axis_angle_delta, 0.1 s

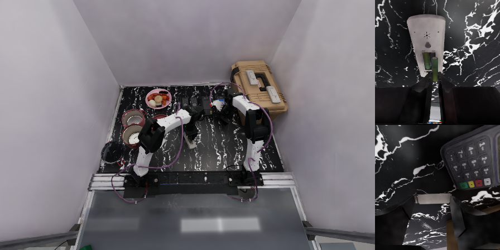R 395 -240 32, 10 17 -98, 88 -48 0, 61. L 251 5 51, 4 1 -100, 37 -93 1, 9. Camera -179 32 952, 50 0 -86, -1 -100 0

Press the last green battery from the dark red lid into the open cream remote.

right position: 0.0 0.0 0.0; rotation: 0.16 -0.96 0.23 0.1; gripper: 5.6
left position: -0.1 0.3 -1.2; rotation: 0.72 0.69 -0.07 0.9; gripper: 0.0
